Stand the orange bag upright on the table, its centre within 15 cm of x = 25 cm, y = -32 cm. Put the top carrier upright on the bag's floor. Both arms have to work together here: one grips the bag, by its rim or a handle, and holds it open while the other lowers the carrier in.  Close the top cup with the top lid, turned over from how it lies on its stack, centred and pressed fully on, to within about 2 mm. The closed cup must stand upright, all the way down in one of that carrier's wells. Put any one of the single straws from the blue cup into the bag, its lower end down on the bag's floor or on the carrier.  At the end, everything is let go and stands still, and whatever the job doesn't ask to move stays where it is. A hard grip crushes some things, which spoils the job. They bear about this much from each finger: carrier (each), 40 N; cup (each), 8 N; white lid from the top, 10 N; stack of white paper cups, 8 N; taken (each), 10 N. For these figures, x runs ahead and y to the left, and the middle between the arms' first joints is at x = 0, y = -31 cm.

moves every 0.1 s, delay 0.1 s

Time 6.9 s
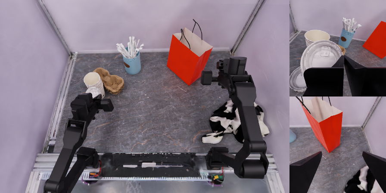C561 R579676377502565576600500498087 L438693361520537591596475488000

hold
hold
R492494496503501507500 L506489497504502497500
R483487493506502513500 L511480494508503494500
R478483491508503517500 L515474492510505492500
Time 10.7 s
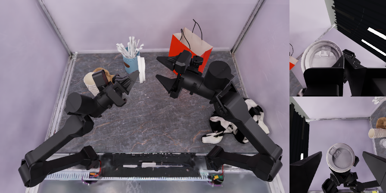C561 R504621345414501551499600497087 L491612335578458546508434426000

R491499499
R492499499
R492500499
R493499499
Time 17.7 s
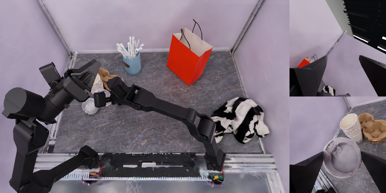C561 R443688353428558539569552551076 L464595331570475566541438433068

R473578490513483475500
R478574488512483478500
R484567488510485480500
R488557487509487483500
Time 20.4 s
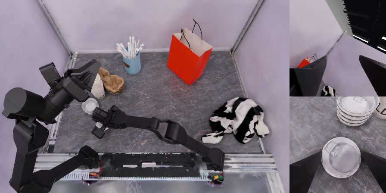C561 R431740344451581532554499584086 L464595331570475566541438433068

hold
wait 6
R501490500
R501479500
R509472502500500500478
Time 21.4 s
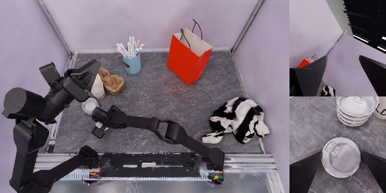C561 R431738344451581532554499584085 L464595331570475566541438433068

R517469507500501500478
R524470510500500499462
R526470510500500500481
R516482506500500500485
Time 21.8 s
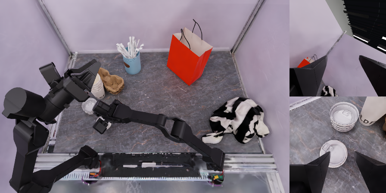C561 R438726347451581533555499584039 L464595331570475566541438433068

R505494501500500500507
hold
hold
hold
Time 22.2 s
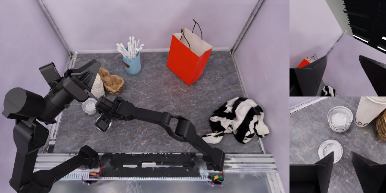C561 R440722348451581533554499584035 L464595331570475566541438433068

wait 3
R504497507499502500500
R516488525498510501500
R535477550496520503500
R556466570494530506500
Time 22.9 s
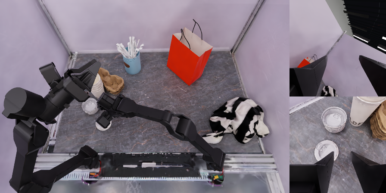C561 R444720354453581535561501579035 L464595331570475566541438433068

R578456582494538508500
R597451583493544509500
R614448577494547510500
R627447565495549512500
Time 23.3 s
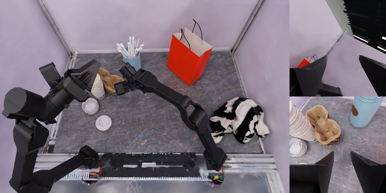C561 R477702386469581550593514535035 L464595331570475566541438433068

R633449548496550513500
R632451531497549513500
R623456513499545512500
R608463498500540511500
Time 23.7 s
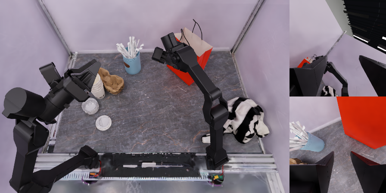C561 R530681404495580560589531467035 L464595331570475566541438433068

R590470490501534509500
R566477488502525507500
R538487491501515504500
R514495496500506501500
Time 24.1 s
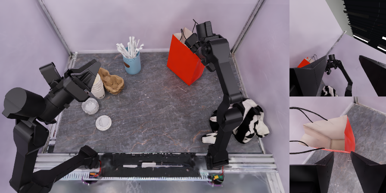C561 R562670401512579560564540434035 L464595331570475566541438433068

R502499499
hold
hold
hold
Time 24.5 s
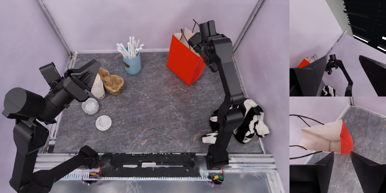C561 R564669400514579560562540433035 L464595331570475566541438433068

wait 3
L501502503500499502500
L505507514499497505500
L509514529497494510500
L512524544494492515500
L512534556493490520500
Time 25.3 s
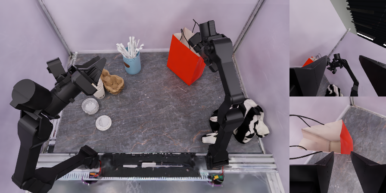C561 R564669400514579560562540433035 L466598339569484570550440437068

L511543565491489524500
L508553572489489528500
L501563575487490531500
L494572575485493533500
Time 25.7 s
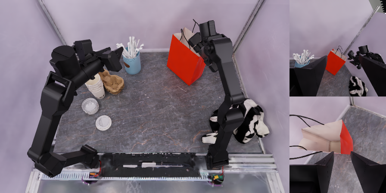C561 R564669400514579560562540433035 L471619367558518580577455455068

L486579571484495534500
L479585566481497533500
L473588558479499532500
L467589548478502530500
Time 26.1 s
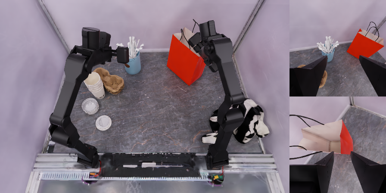C561 R564669400514579560562540432035 L464651394536559572593485466068

L463588538477505527500
L461584528476507523500
L462577518477507520500
L464569511479507516500
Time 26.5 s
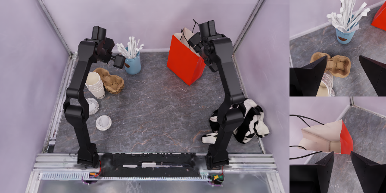C561 R564669400514579560562540432035 L449686408514588546591506460068

L468558505481507512500
L474546501484507509500
L481533499488505506500
L489520499493503503500
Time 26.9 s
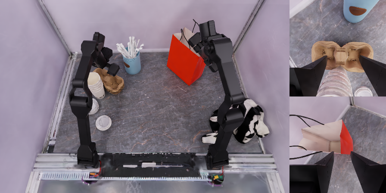C561 R564669400514579560562540432035 L437708409503597522586508449068

L495508499497501501500
hold
hold
hold
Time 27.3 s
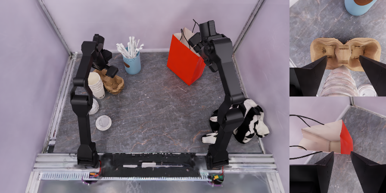C561 R564669400514579560562540432035 L435711409502598518585508448068

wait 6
R501504503 L500505500498501500500
R502507507 L501509500497501500500
R502511508 L501512500497501501500
R502511508 L500513500497500501500
R501511508 L500513500497500500500
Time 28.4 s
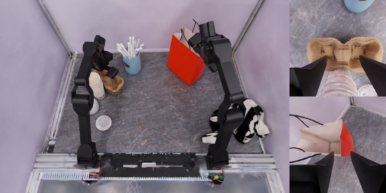C561 R565671402514579560561541432035 L435714409502599515584506447068

R501510508 L501512500497500500500
R502511509499499499500 L500513500497500500500
R502511508 L500512500497500500500
R501507505 L500507499
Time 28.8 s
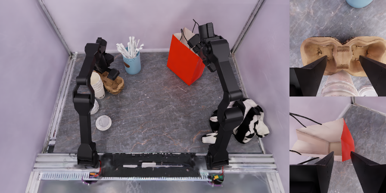C561 R566676406514579559562540432035 L435720408501600510584504446068

R501506504500500500494 L499506500498500500500
R502507505499500499494 L500507499
R502508504 L499508499498500501500
R503505500498500498496 L499508499
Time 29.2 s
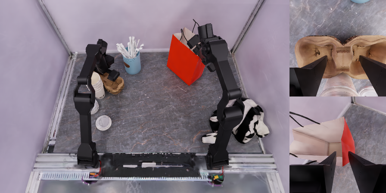C561 R566678408514579559562539432025 L435723408501600507584503446068

R505503496496500497492 L499506500499500500500
R505501495496500496500 L500507499498500500500
R504501495496500497500 L500505499
R504501495497500497491 L499505499499500500500
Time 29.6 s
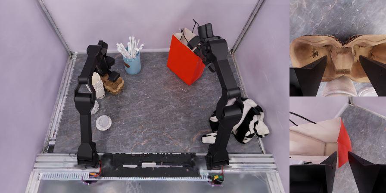C561 R568680407518582555564533431022 L435726408501600505584502446068

R503501496497500497493 L500505499499500500500
R503501497497500497500 L499505499
R503500496497500498500 L500504499499500500500
R503501496497500498500 L499504500
